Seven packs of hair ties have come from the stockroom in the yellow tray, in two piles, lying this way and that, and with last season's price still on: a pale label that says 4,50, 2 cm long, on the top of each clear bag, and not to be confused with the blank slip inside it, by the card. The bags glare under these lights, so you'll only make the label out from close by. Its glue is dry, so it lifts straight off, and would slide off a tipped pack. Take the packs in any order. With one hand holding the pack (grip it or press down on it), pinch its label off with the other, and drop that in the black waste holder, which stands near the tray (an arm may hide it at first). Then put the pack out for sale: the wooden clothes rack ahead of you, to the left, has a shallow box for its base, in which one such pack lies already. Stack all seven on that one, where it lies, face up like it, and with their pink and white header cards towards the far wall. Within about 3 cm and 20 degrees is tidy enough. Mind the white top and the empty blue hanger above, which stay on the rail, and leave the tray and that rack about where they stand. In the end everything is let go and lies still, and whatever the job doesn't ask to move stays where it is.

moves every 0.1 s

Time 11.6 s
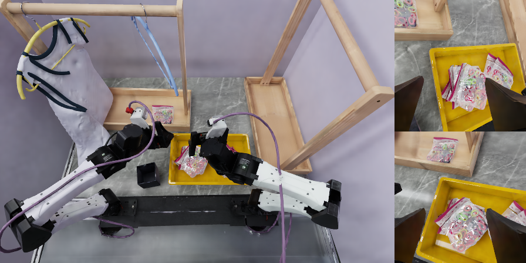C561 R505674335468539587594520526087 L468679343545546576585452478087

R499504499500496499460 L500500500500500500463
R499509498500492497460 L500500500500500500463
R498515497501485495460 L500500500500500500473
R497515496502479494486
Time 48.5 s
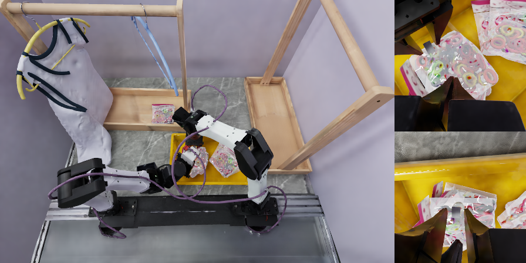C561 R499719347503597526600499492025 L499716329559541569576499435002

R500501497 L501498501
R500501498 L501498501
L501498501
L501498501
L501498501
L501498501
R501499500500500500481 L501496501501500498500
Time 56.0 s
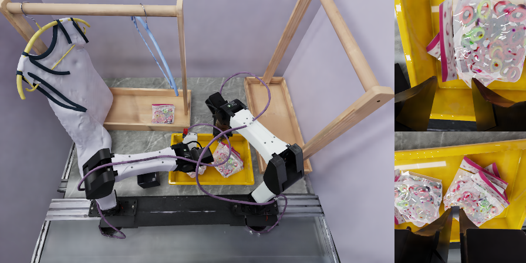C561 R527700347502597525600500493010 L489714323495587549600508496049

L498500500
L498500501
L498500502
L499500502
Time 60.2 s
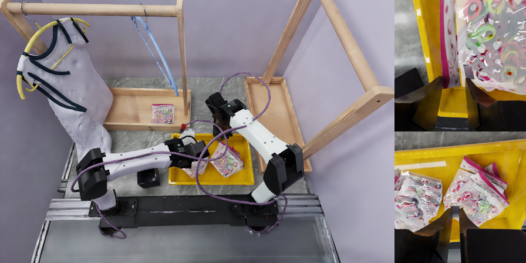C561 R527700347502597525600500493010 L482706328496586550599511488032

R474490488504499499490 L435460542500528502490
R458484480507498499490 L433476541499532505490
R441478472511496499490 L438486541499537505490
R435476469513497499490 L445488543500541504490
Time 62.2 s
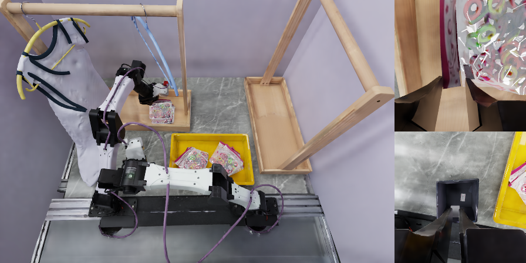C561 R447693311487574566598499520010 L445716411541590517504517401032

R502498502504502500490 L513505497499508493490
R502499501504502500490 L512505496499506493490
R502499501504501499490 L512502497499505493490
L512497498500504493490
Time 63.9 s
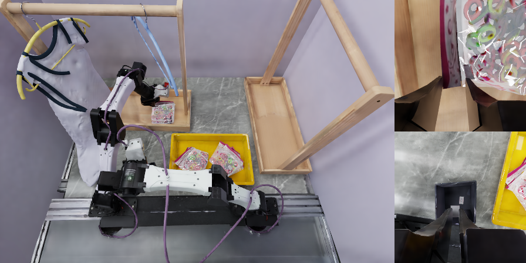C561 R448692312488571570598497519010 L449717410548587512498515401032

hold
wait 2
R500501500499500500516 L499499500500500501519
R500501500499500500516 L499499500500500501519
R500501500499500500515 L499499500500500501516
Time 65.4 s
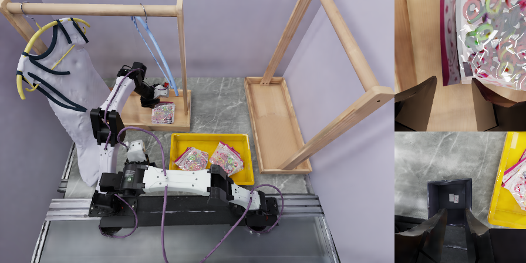C561 R451696311493572569598491520025 L449717410547587512498514401050

R553458519499497507500 L500454500501497493500
R564461527501495513500 L500444488495494486500
R562473530504492518500 L500450471486492479500
R553505528507488519500 L499474451476491473500
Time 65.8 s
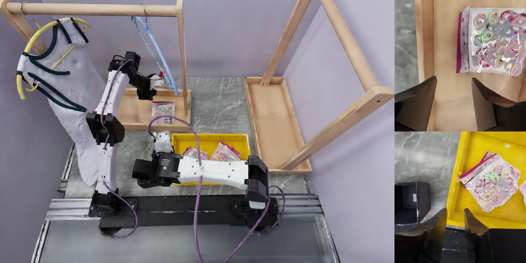C561 R478692318491573568597492522025 L449701409555582515503516401050

R538528525509485519500 L500480441473490470500
R517540522511484520500 L508475438478492467500
R502539519512483522500 L515462443487492465500
R485524515511486521500 L525462447495494465500
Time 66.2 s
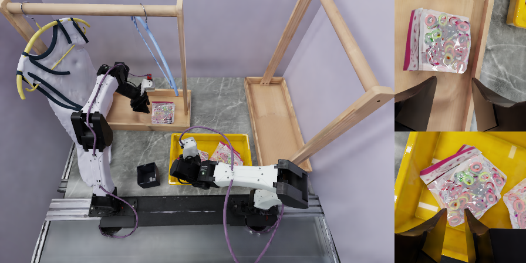C561 R496713322480569569594494533025 L447700389572569500513487402050

R476511512509489518500 L529469449497495465500
R469495510507493515500 L540483452498496469500
R473492508505495511500 L548492456498497472500
R482494506503497507500 L560502462496498480500
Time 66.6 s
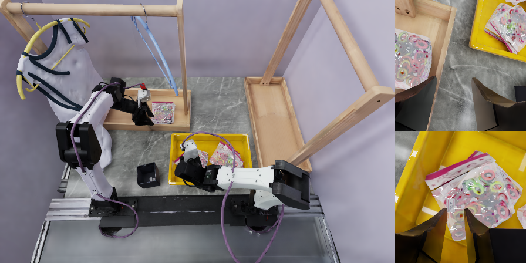C561 R492717324469564571592500540025 L455699370586551501515476404050

R488495504502498505500 L571506467494500487500
R491493503502499505500 L574508475490501497500
R492493503502499505500 L571511478485501505500
R493494503501500505500 L562513480481499515500
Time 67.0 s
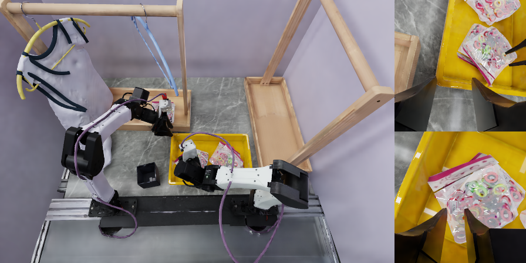C561 R490717324468563571591501541025 L478702358586550490509466406050

R493494503501500505500 L555518480478498522500
R494494503501500504500 L549519478477497528500
R496495502501500503500 L541520470475497532500
R498497501 L535518462474498535500
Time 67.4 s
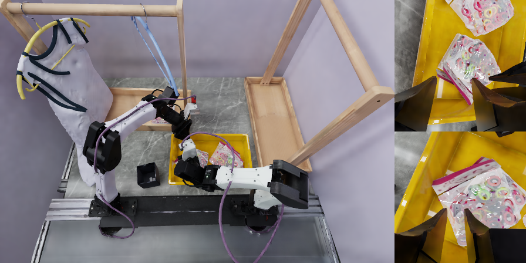C561 R489716325466561571591503541025 L497705351572566477515454413050

R499498501 L530515456475499537500
L524513453477499537500
L518512450478499537500
L507514458481498531500
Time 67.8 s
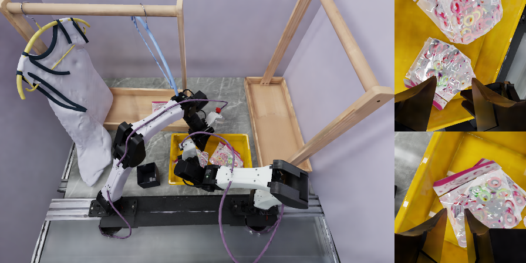C561 R489716325466561571591504541025 L511707339548579463525446419050

L498517468484497526500
L489520479487496520500
L487520491491496515500
L491515496494497510500
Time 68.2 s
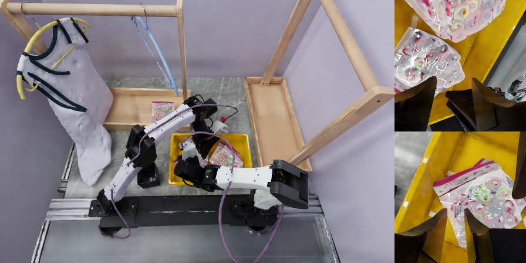C561 R489716325466561571591504541025 L510711332534582455535444425050

L495510498496498506500
L497506499497498504500
L498505500498498503500
L499505500498498502500
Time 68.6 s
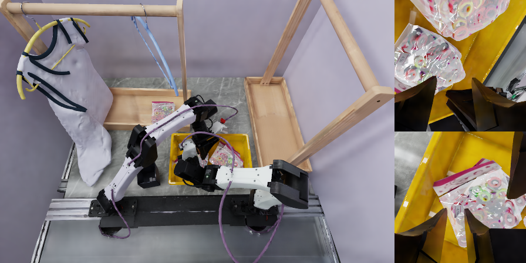C561 R489716325466561571591504541025 L509712332533583454537444426050

L499505500498498502500
L499505500
L499505500
L499504500
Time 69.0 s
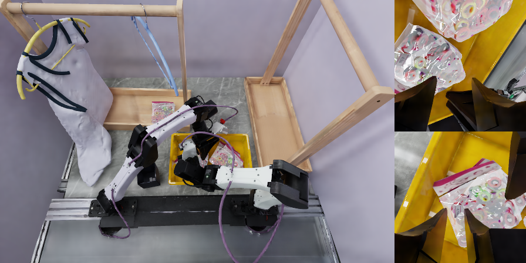C561 R489716325466561571591504541025 L509713332532583453539444427050

hold
hold
hold
hold
R500503500500500499500 L495504500500500500460
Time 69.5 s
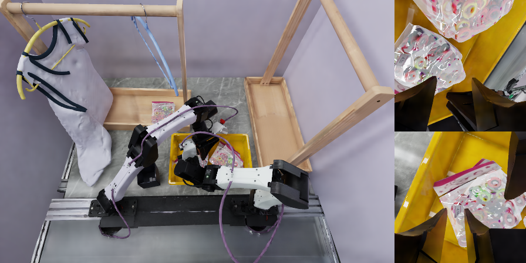C561 R489715325466561571591504541025 L509713332532583453539444427045

R498505501499500498500 L492507499500500499460
R498506501 L490509498501500499467
R497508502499500497500 L492503499502500497494
R497509502499500496500 L498493502505501495500
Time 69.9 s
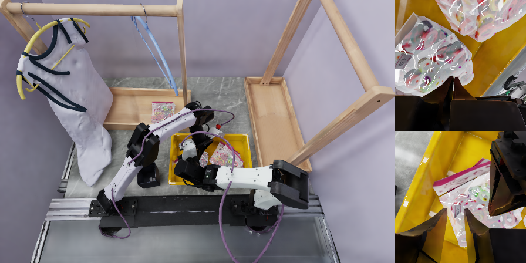C561 R489716325466561571591504541025 L505721330527582449544442431002

R497510501499500496500 L503488504506501494500
R497509501499500497500 L503488503505501495500
R496508501499500497500 L502492501503502496500
R496506501 L500492500503502497500
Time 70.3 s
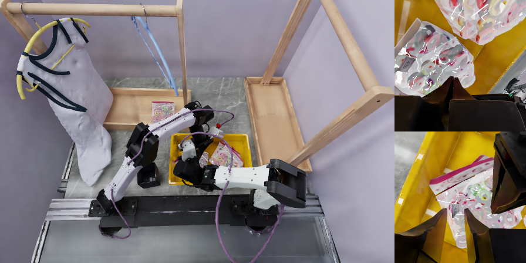C561 R489718325468563571591501541025 L506721331529582451543443430002

R496505501 L500491500503502497500
R496503502 L500492500503502497500
R495501502 L500491500503502497500
R495501502 L500491500503502497500
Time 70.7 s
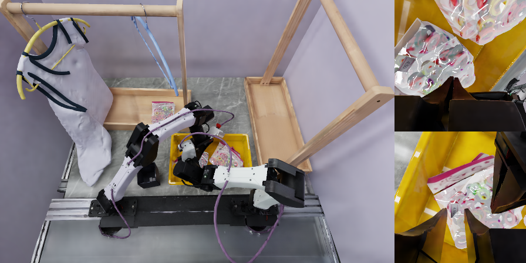C561 R490719325469564570591500541025 L505721331529582451543443430002

R495500502 L500491500503502497500
R495498502 L500491500503501497500
R496497501 L501491501503501497500
R498498501 L501492501502501498500
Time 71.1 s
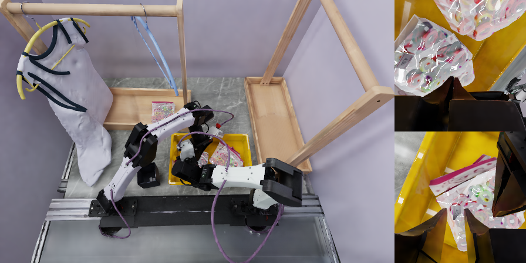C561 R488719325469564570591500541025 L505720331530582451541443429002

L502495501
hold
hold
L502501501
L502501501
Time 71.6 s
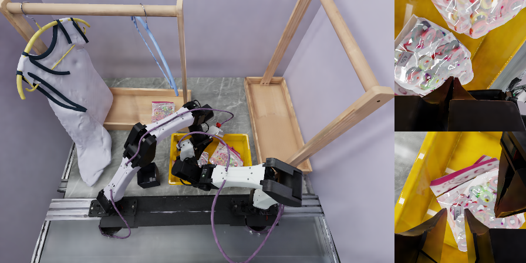C561 R488719325469564570591500541025 L505719331530582452540443428002

L502501501
hold
L500502499
L499504499
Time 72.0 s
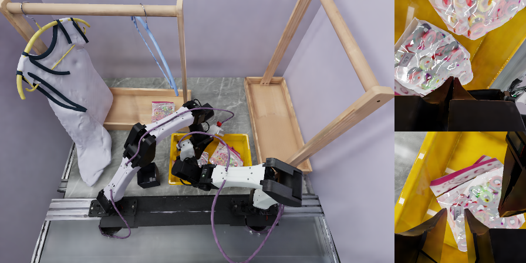C561 R488719325469564570591500541025 L506718332531583453540444427002

L499504498
L499504498
R501503499 L498508498
R501505499500500499500 L498511498497500503500
R502506499 L498513497497500503500
R502507499500501498500 L498516497496500504500
R502507499 L497515497497500504500
R502508499499501498500 L497514497497500504500
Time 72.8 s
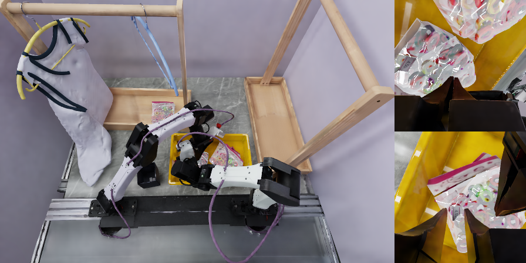C561 R489721325470565570591498541025 L505721331529582451541443429002

R502505500 L498511497497500503500
R501504500 L498508498498500502500
R501503499 L498506498
R501503499 L499505498
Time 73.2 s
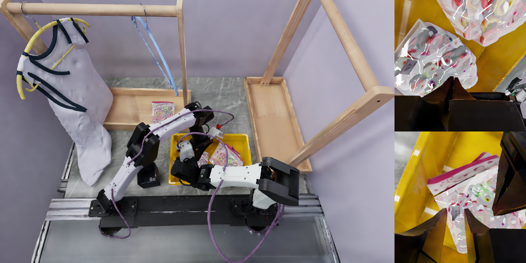C561 R489721325470565570591498541025 L505723331528582450542443429002

R502503499 L499504498
R501503499 L499504498
R502502500 L499504499
R502502500 L499504499
R502502499 L499504499
R502502500 L499503499
R501502500
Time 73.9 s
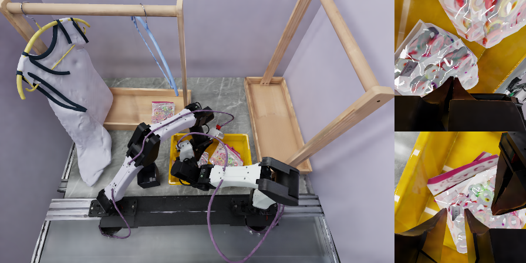C561 R489722325471565570591498541025 L505724331528582450542443430002

R501502499
R501502500
R501501500
R501501499
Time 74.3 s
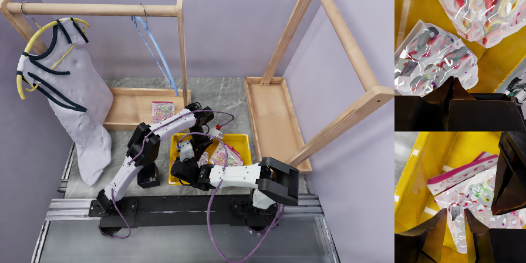C561 R489722325471565570592498540025 L505724331528582450542443430002

hold
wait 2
R501500500500500500480 L500499500
R501498500500500501480 L501499501500500499500
R499498499500500501486
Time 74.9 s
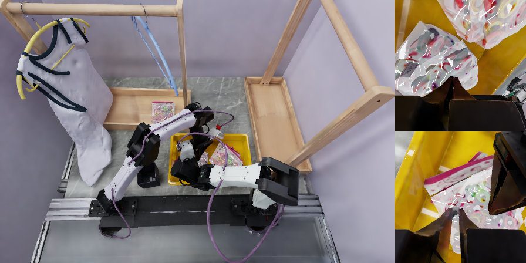C561 R489722326472565571592497539010 L505724331528582450542443430002

R497499498
R497499498
R498499498
R498499498
R498499498
R498499499
R498499499
R498499499
R498499499
R498499499
R498499499
R498499498
R497491499500499504490
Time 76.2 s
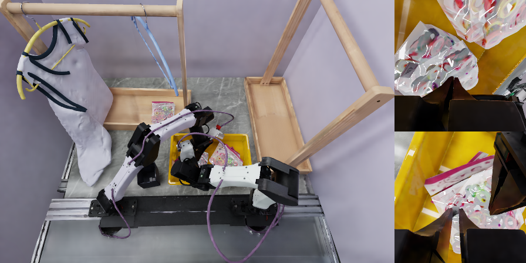C561 R489722326472565571592497539010 L505724331528582450542443429002

R496483500501499507490
R501463495502500508490
R506446490505501507490
R516441471507502504490 L501494500502500499500
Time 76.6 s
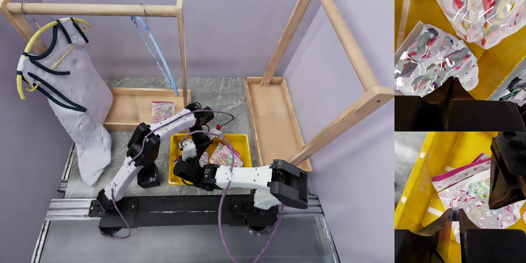C561 R489714322466563569591505540010 L505724331528582450542443430002

R521443454509503501490 L502489501503500498500
R504462445512505498490 L503470503506500494500
R487479447514508496490 L504451505510499490500
R469495459516511496490 L500442500521489489500
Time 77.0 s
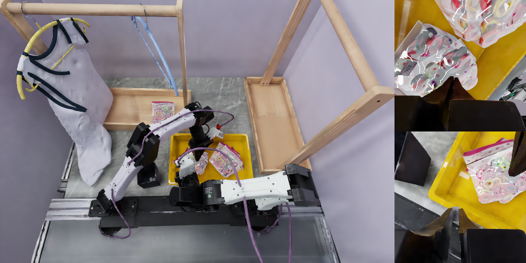C561 R484704301461560570589504545010 L505721331530582451541443429002

R459502469517511498490 L495435493531478489500
R464499482517510501490 L486447487538467493500
R467492489516509504490 L489462491544460496500
R481485499514507504490 L497494502542455502500
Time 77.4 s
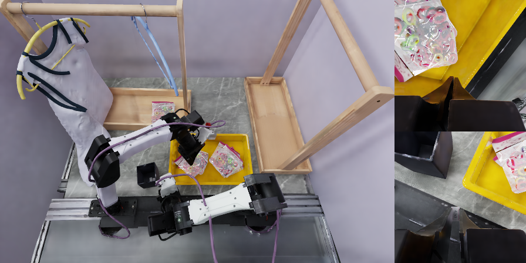C561 R471709291467556576591500541010 L497706320540590485554463424002

R492483505512505503490 L498521511538450508500
R502484510511504501490 L502534519531453509500
R503484510510503501490 L500535522526458509500
R502484509510502501490 L501517525520469503500
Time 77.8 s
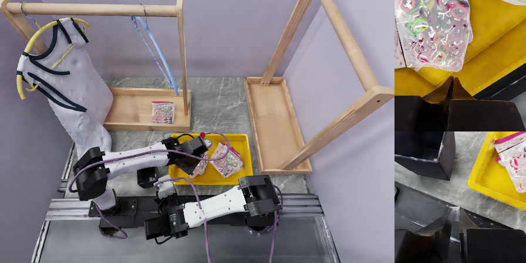C561 R470709291468554578592500538010 L497715316528594518579488439002

R501484508510502501490 L502507526515478499500
R500485507509501501490 L499503522511485499500
R499487506507501501490 L498502517509489499500
R500492504505501500490 L498501515508492499500
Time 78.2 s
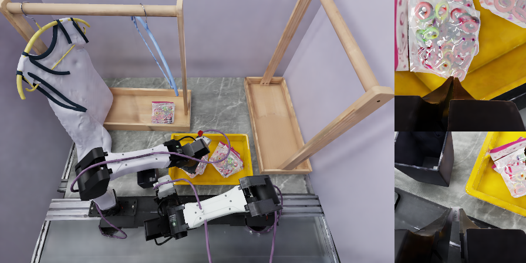C561 R470706292468549581593498537010 L497716319526593527585491448002

R501496503503500500490 L498502513507493500500
L498501511506495500500
L499499509505496500500
R500502500 L499499506503498500500
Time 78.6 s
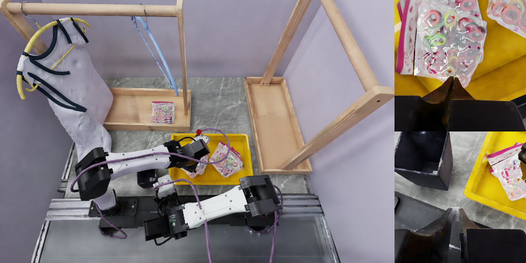C561 R470704293469547583593498537010 L497716322525591533587493452002

R500503499 L499499503
R501503499
R501503500
R501503500
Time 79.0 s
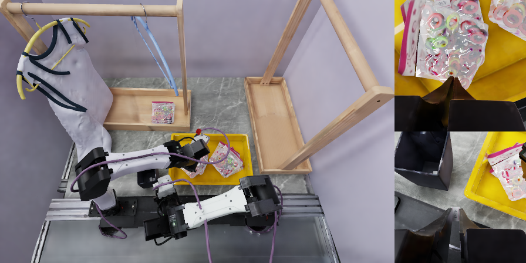C561 R470704293469547583593498537010 L497716323525591534588494452002

R502503500
R502502500
hold
hold
